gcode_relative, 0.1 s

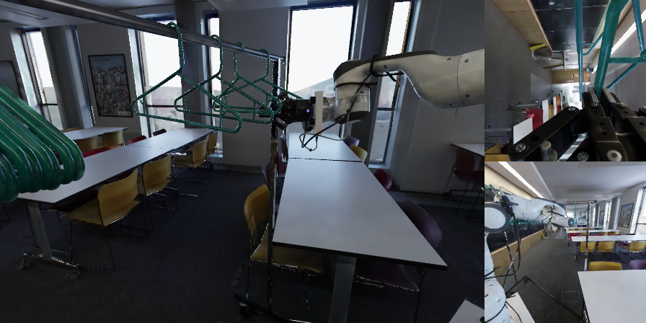R 665 222 656, 39 92 -2, 6 -1 100, 8. Camera 48 703 732, 80 -53 -30, -55 -83 -1

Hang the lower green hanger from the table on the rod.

G91 G1 X0.0 Y0.0 Z0.0 A0.0 B0.0 C0.0 S0.0
